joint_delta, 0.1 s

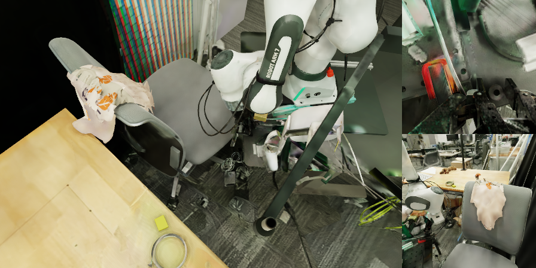R joints 20 10 18 -164 39 153 16, 178 194 -142, -40 10 -91, 27 96 -1, 31. Camera 336 652 686, 2 -46 -89, -100 -7 1

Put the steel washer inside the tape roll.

R505515504505505518500501
